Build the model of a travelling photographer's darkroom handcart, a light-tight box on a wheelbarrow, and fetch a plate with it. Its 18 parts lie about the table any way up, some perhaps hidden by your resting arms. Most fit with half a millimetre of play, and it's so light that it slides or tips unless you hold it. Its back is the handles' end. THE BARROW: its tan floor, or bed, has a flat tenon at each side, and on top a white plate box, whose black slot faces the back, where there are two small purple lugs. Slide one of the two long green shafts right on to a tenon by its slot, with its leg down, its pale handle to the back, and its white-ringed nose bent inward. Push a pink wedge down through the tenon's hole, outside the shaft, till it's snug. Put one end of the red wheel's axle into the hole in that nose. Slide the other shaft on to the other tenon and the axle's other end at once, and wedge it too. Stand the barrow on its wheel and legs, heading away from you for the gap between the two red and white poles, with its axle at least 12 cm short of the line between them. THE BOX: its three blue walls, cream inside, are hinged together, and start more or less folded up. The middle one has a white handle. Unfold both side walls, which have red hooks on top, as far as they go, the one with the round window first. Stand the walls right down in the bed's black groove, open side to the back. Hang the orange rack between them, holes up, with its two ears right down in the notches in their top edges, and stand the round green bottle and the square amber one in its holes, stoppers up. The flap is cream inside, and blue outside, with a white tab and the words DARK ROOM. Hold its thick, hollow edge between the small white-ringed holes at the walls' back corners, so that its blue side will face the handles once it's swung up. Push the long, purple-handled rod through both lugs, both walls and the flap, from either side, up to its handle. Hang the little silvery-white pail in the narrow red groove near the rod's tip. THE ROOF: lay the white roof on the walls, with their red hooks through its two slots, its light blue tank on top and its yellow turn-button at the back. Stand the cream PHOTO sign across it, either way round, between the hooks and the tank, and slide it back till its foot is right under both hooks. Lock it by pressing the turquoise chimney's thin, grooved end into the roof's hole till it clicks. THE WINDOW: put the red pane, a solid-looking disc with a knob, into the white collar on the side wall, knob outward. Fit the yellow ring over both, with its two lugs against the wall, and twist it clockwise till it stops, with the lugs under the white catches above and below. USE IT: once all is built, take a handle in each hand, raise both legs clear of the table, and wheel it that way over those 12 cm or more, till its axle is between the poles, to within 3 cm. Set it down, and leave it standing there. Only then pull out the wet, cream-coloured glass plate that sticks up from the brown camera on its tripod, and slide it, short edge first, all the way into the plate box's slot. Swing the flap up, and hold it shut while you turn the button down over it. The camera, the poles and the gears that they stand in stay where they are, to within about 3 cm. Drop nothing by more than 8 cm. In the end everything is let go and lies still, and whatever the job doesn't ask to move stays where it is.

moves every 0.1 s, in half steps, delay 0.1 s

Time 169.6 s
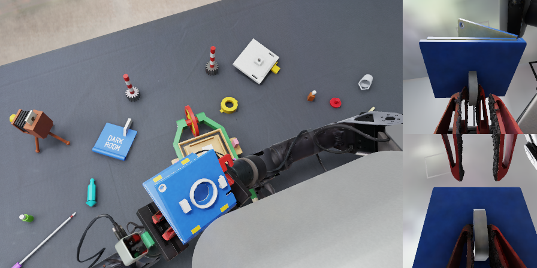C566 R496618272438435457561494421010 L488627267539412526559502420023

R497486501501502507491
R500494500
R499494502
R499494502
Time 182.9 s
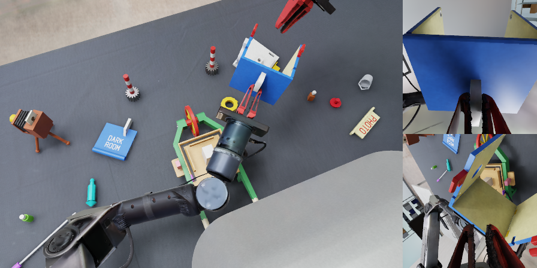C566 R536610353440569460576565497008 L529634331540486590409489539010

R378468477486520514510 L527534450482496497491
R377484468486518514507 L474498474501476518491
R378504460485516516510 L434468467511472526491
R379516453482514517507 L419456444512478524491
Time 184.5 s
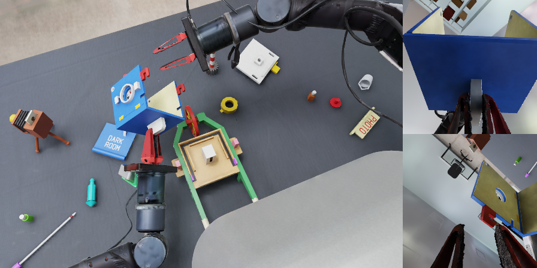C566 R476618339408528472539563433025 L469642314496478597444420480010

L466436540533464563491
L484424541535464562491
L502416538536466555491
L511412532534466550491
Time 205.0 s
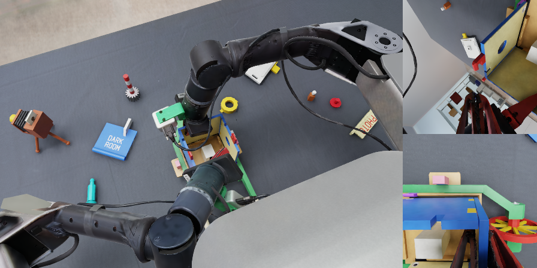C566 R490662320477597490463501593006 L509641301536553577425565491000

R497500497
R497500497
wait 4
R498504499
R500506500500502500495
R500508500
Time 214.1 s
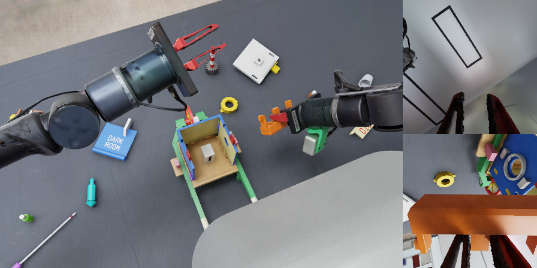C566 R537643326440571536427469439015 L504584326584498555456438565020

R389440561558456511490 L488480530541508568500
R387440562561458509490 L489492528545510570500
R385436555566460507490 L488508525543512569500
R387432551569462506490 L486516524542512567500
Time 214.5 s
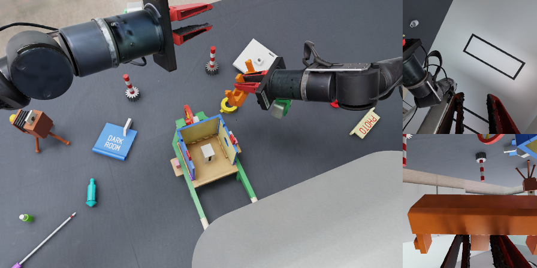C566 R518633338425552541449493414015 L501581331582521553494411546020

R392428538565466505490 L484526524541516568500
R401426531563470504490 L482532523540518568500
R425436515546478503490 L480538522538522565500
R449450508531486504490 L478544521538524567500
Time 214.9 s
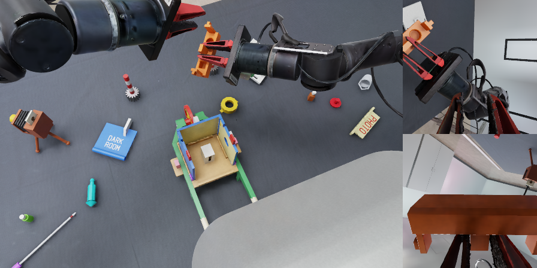C566 R496618348413528540472538412015 L496588335571546554548413511020

R476470501516494502490 L474548522534526565500
R491486501 L474548522533528567500
R498494499 L472548521529528561500
R498494499 L475546518526528558500
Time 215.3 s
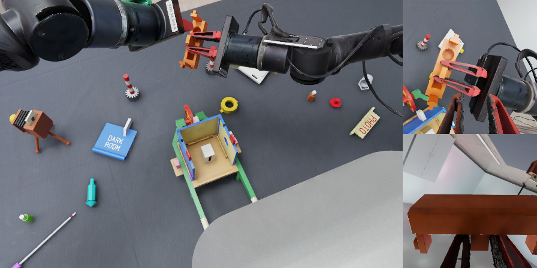C566 R491614349411523538476546415016 L490598339555563555582447479020

R500494500 L481536516519520544500
R501494498 L487528510511514530500
R501496498 L495516507505508515500
L499506504
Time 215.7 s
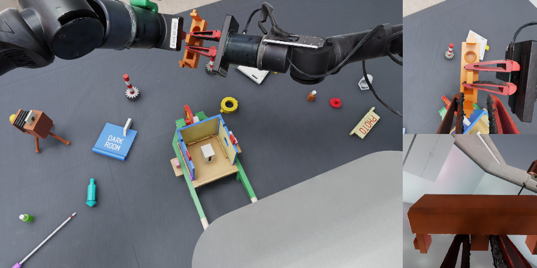C566 R491614349411523539475547415016 L487603342544570557589475462020

hold
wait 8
L507512509
L514524519
L521534523
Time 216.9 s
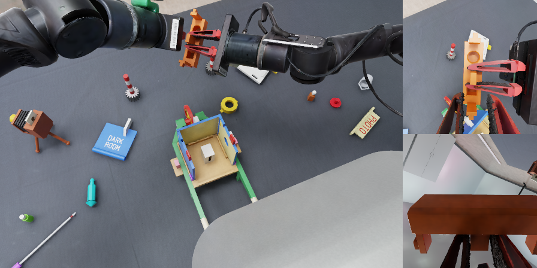C566 R491613349411523539475547415016 L487605343543570557589477462020

L524536525
L521532522
L520526519
L514514514
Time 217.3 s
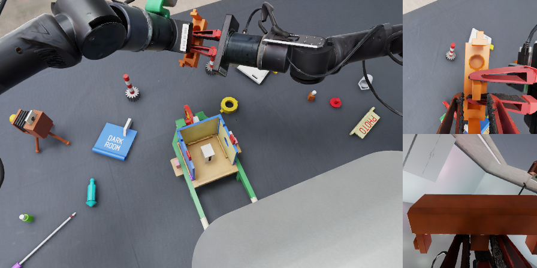C566 R491613349411523539475547415016 L490612347542571556590477462020

L509508510
L507502505
L503500503
L502498501503500499480
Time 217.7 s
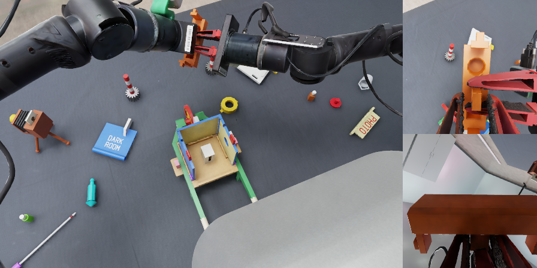C566 R491613349411523539475547415016 L491614349542571556589477462020

L501496503503500499480
L499498502503500499492
L500498500501500498493
L502498501501500498493
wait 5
R500500500500500500514
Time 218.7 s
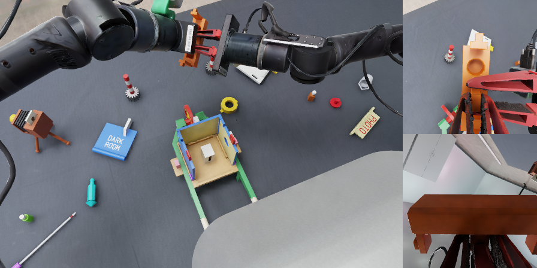C566 R491613349411523539475547416016 L491614349543570557589477461008

R500500500500500500514
R500500500500500500511
hold
hold
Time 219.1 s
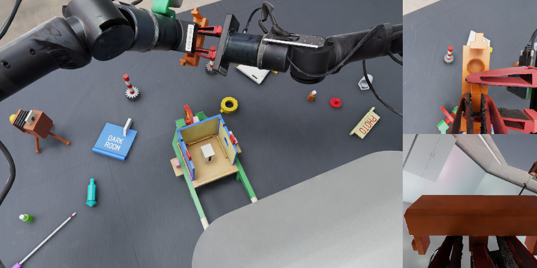C566 R491613349411523539475548416028 L492614349543570557589476461008

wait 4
R519498490
R538494481
R556482484
R567474490499504502500
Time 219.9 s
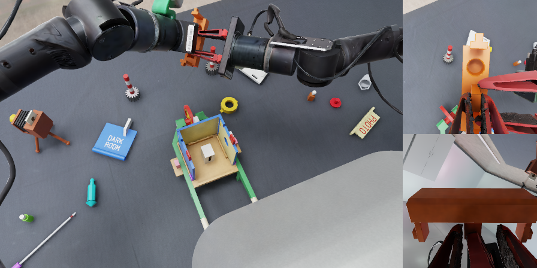C566 R495612346410523538476548415028 L492614349544570557589476461008

R566452512505508504500
R562438529508510507500
R548442537510510508500 L487520480493514519493
R537456532509508506500 L473542459485530537493
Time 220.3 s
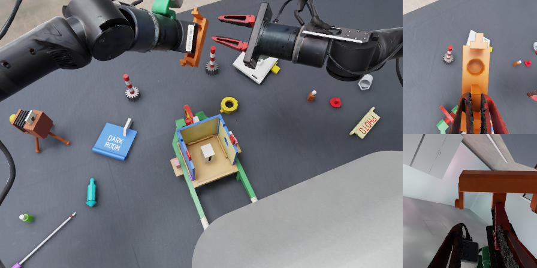C566 R506603349412519543470549418028 L491615348543571556589479459008

R521478517503504503500 L492564430476546538493
R508490507 L521578411472558532493
L544580401477566530493
L556584400482570527493
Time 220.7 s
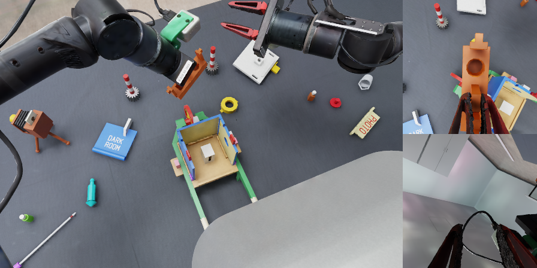C566 R510599351412516546467550420028 L490627335536588531574494433008

L552576409489564528493
L540572423493556527493
L523552453499536519493
L513534477499516508493
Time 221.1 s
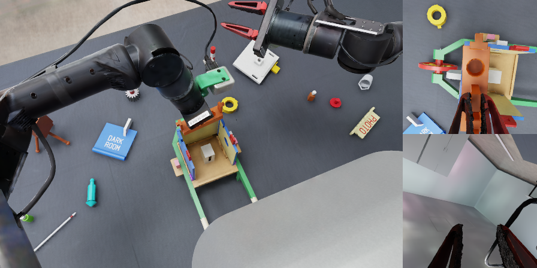C566 R510599351412516546467550420028 L497640320527596512544499410008

L504516491499506504493
L500506496
hold
hold
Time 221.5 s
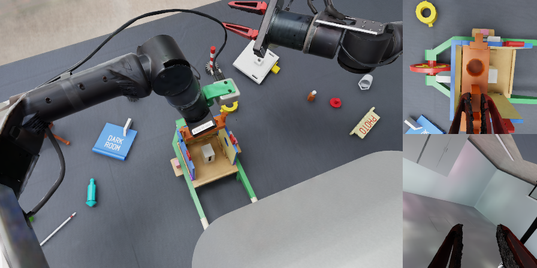C566 R509599351412516546467550420028 L498644317524597510537500407008

hold
L500506500
L500510500
L500514500
L500518500
L499518502
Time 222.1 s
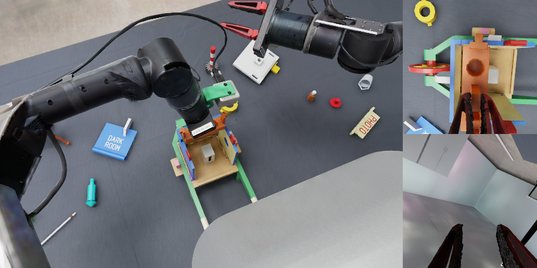C566 R509599351412516545467550420028 L498646317524597510537500407008

L500518500
L502512501
L502510501
L502506501
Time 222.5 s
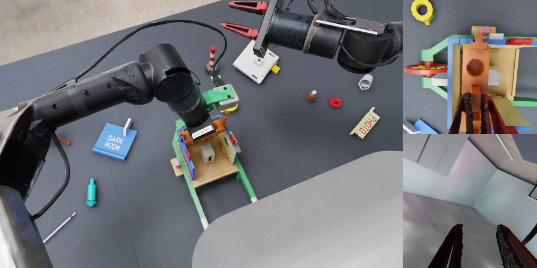C566 R509599351412516545467550420028 L498649317524597510537500407008

hold
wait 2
L500502500
L500504500
L500508500
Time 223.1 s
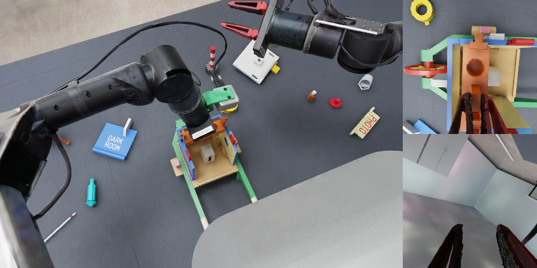C566 R509599351412516545467550420028 L498650317524597509537500407008

L500510500
L502514501
L502516501
L502518501
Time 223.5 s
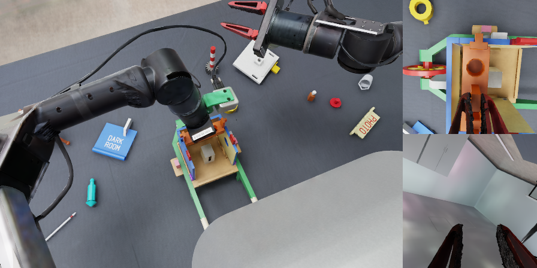C566 R509599351412516545467550420028 L498651317524597510537500407008

L501520498
L501516498
L501512498
L500504500
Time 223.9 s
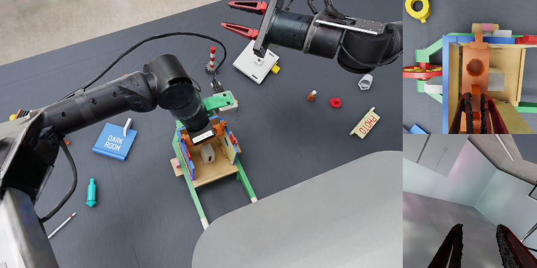C566 R509599351412516545467550420028 L498655317524597509537500407008

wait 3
L499502502
L499504502
L500510500
L501512498
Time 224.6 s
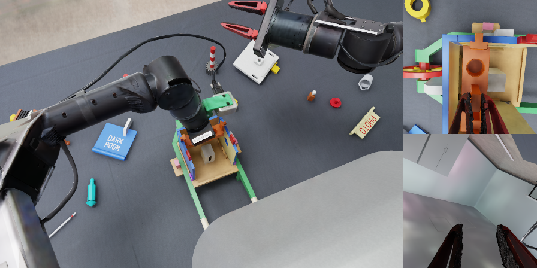C566 R509599351412516545467550420028 L498656317524597509537500407008

L501514498
L500516500
L500514500
L500512500
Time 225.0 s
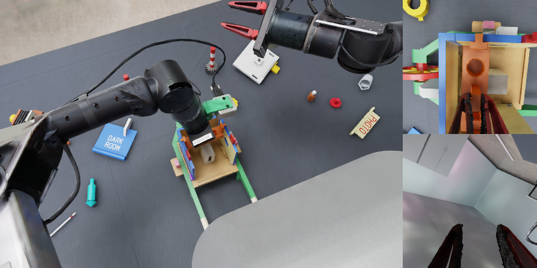C566 R509599351412516545467550420028 L498659317524597509537500407008

L500506500
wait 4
L498500499
L500500500498498499514
L500500500498498499512
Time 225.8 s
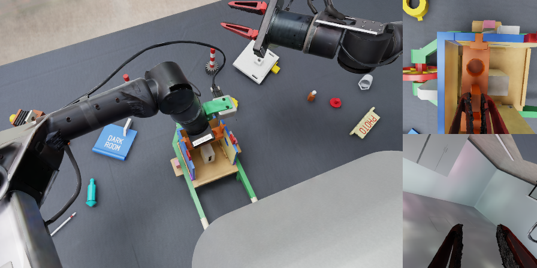C566 R509599351412516545467550420028 L498659317524597509537500407008

L501500498498498499509
hold
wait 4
L494478498
L487456495
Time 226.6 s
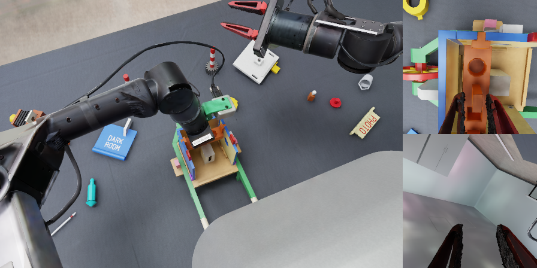C566 R509599351412516545467550420028 L498660317524597509537499407018

L470440488499504497500
L451434487500508496500
L414452474494510487506
L386470463491510479506
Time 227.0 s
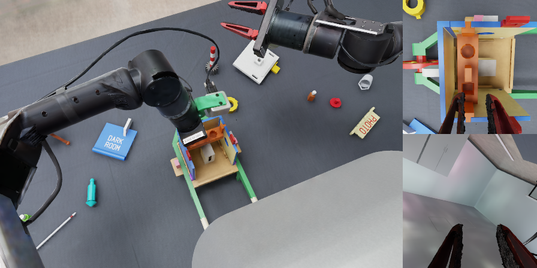C566 R509599351412516545467550420028 L493650313528596505531496405020

L358492462493498475507
L348506465493490475505
L349522463496482479507
L353532464497476481505
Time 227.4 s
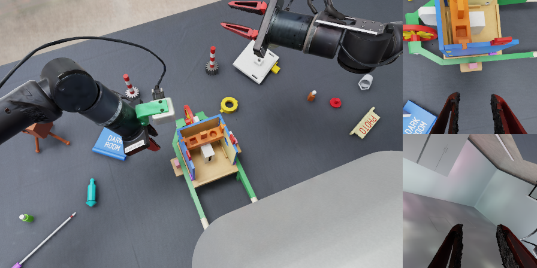C566 R509599351412516545467550420028 L473647306541591499524488404027

L356540461500476485506
L358544462501472487500
L363550455499472491505
L364552452500472494500
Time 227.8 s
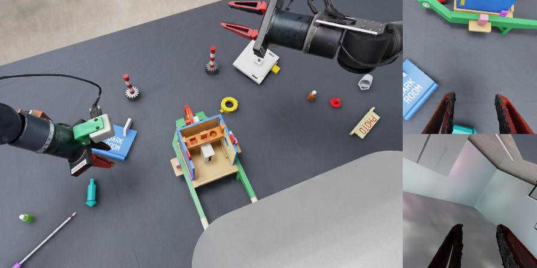C566 R509599351412516545467550420028 L447653300550586506535486407035

L368554447501472496500
L369556445501472498500
L371556439501472503500
L375556436503474503500
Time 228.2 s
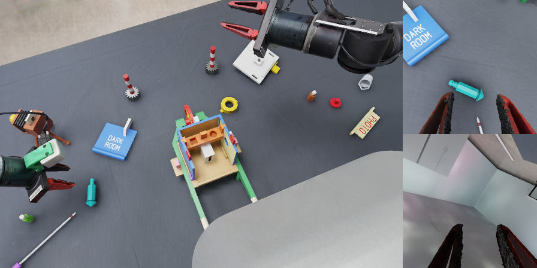C566 R509599351412516545467550420028 L422663291551585515549486414038

L374554432504476506500
L373552429505476509500
L383544431507478509500
L389540434507480509500
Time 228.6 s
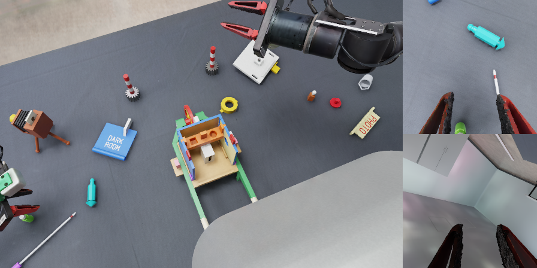C566 R509599351412516545467550420028 L398673280544586526561493421038

L415530448505486509500
L438522462504490506500
L470510479503494503500
L489504491
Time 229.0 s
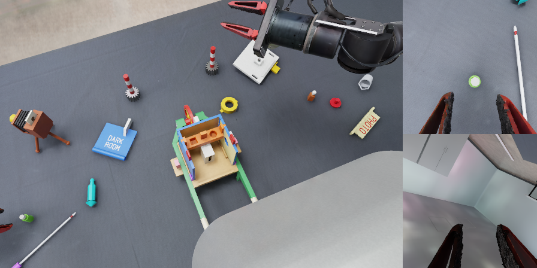C566 R509599351412516545467550420028 L380679270536587534568501427038

L497500497
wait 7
L509520506499510497500
L519538512499520497500
L527546518497520497493
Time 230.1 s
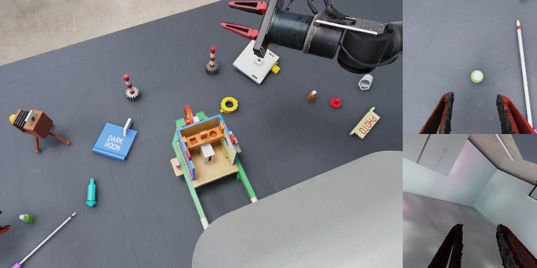C566 R509599351412516545467550420028 L380681269536587534566502425038

L532544522497516497493
L522532515498508499494
L515522510
L507510505
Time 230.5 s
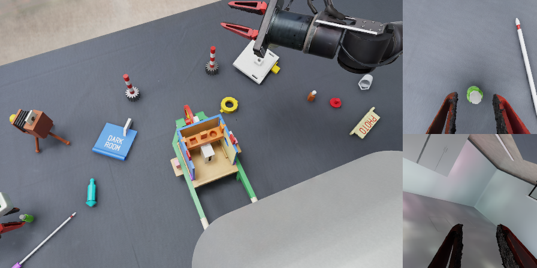C566 R509599351412516545467550420028 L384688272540587530560500420030

L501504503
L499502502500500500470
L497502501500500500470
L500500500500500500484
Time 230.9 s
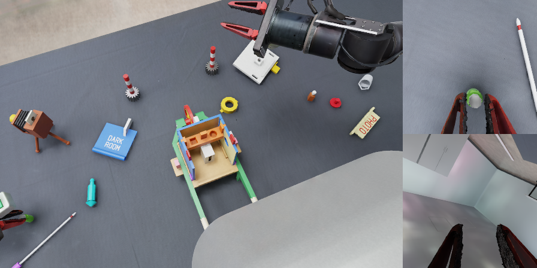C566 R509599351412516545467550420028 L384689273540587530560500420013

L502500501500500500490
L502500501500500500490
L500500500502500501490
hold
hold
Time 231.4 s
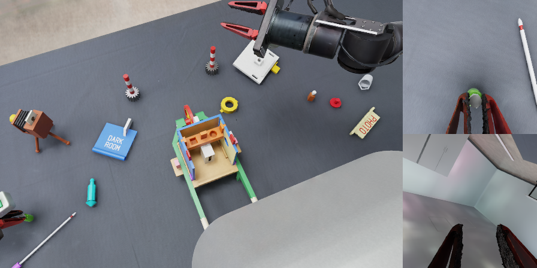C566 R509599351412516545467550420028 L384689273540587530560500420011

hold
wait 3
L503480497
L504456495498502499490
L520432504498502495490
